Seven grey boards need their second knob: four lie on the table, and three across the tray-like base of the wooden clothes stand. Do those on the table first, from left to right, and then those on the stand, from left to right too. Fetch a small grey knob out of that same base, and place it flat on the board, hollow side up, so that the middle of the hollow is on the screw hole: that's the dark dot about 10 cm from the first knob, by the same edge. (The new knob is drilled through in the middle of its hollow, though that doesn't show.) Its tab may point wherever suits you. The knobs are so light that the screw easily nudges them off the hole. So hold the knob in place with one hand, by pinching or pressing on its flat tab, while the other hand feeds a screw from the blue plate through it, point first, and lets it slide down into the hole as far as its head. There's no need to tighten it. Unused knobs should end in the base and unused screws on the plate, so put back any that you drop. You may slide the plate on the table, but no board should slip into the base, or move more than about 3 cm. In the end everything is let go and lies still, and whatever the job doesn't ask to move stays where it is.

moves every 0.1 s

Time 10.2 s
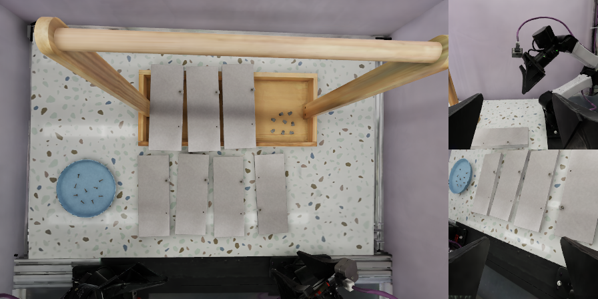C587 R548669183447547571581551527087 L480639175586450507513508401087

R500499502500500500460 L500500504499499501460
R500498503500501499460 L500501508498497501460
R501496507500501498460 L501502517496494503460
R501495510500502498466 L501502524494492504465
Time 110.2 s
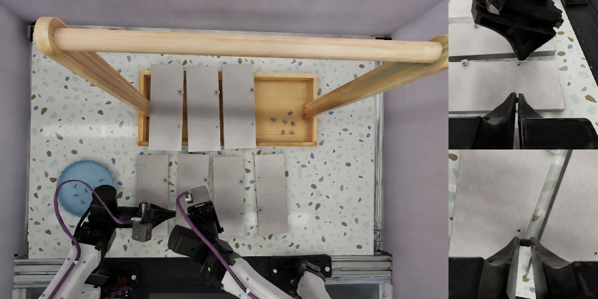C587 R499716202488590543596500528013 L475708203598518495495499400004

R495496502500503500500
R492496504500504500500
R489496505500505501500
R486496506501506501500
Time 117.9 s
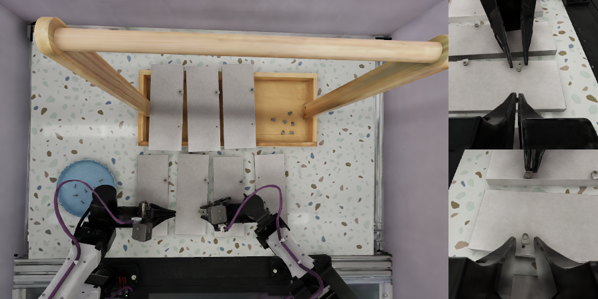C587 R495718203405528489490507599021 L475708204598518496496499400004

R499492499505496505500
R499492499504496504500
R499492499504496504500
R499492499504496504500
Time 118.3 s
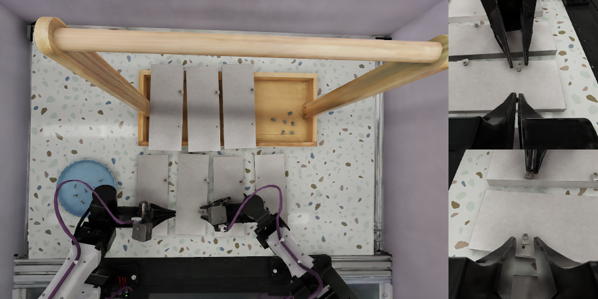C587 R494718203405528488489506599021 L475708204598518496496499400004

R499492500504497504500
R499493500503498503500
R499495500502498502500
R500498500
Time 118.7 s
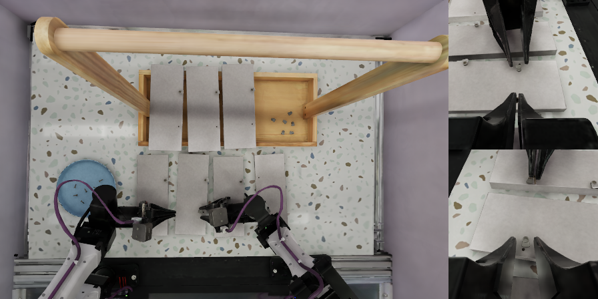C587 R494717203404525486486503599021 L475708204598518496496499400004

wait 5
R500500501
R501500501
R502501501
R502503501
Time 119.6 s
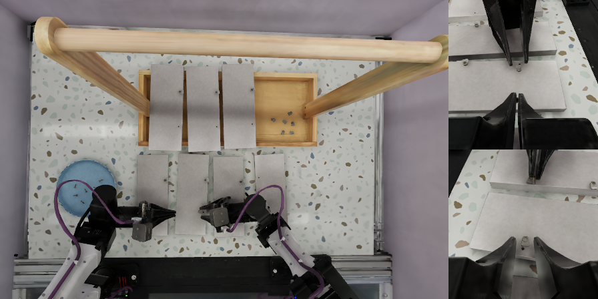C587 R495716203404525486486502599021 L475708204598518496496499400004

R501504500
R501506499
R501508499
R500508499
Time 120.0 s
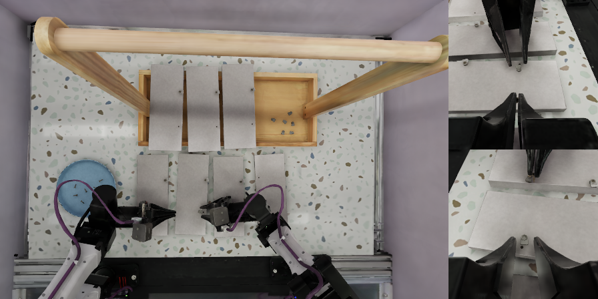C587 R495717203404525486486503599021 L475708204598518496496499400004

R500507499
R500504499
R500503499
R500503499
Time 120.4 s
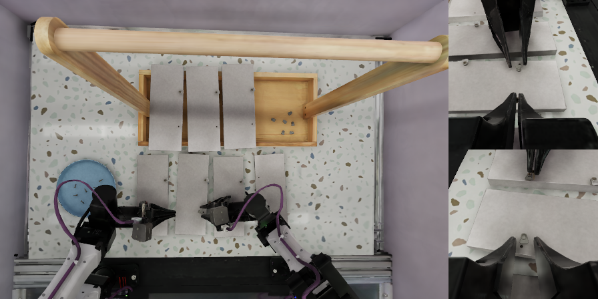C587 R495718203404525486486503599021 L475708204598518496496499400004

R500503498
R501503498
R501502498
R501502498
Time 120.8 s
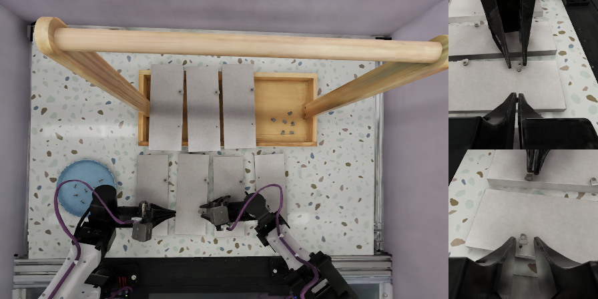C587 R494718203404525486486502599021 L475708204598518496496499400004

R501502498
R501502498
R501502498
R501502498
R501501498
R501501498
R501501499
R500500499
R500500499499500500486
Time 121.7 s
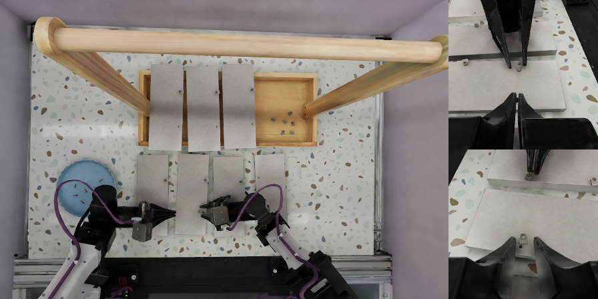C587 R494718203404525486486502599019 L475708204598518496496499400004

R500500499499500500486
R501500499499500500491
R500500500
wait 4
R500499500
R500497500
R500494500
R500491500
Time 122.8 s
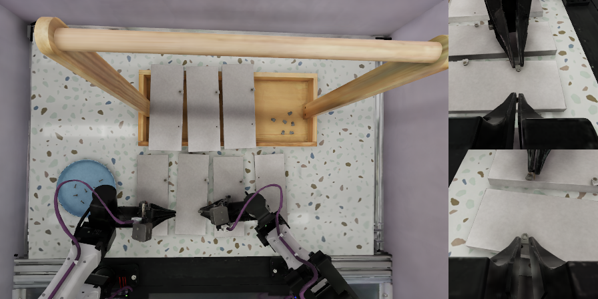C587 R495718203404525486486502599009 L475708204598518496496499400004

R500490500
R500489500
R500490501
R500492501
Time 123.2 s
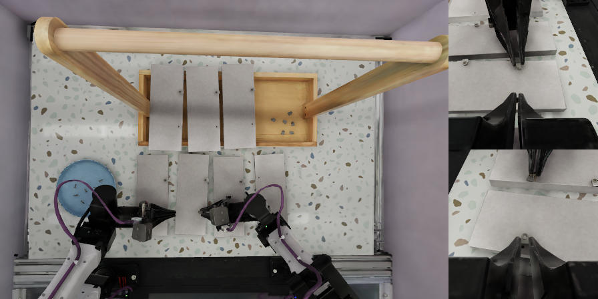C587 R495717203404525486486503599009 L475708204598518496496499400004

R499492501
R499492502
R499492502
R499492502
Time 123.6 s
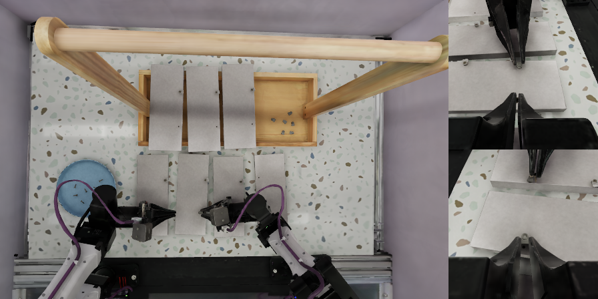C587 R495716203404525486486503599009 L475708204598518496496499400004

R499495502
R499498502
R499499502
R499499502
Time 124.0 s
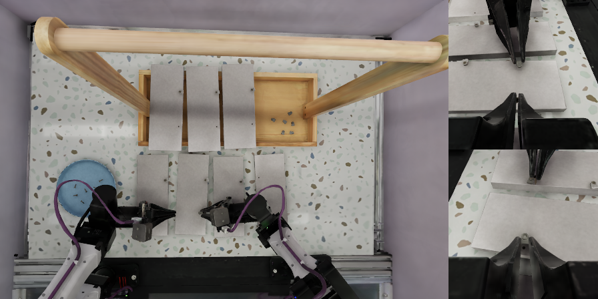C587 R495716203404525486486503599009 L475708204598518496496499400004

R499499502
R499499502
R499499502
R499499502
R499499502
hold
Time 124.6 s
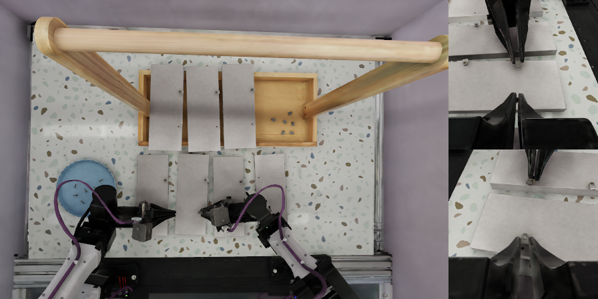C587 R495716203404525486486503599009 L475708204598518496496499400004

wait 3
R501501499 L502501500
R502500499 L505501499
R504500499 L510502499499500500496
R507501498 L514503501
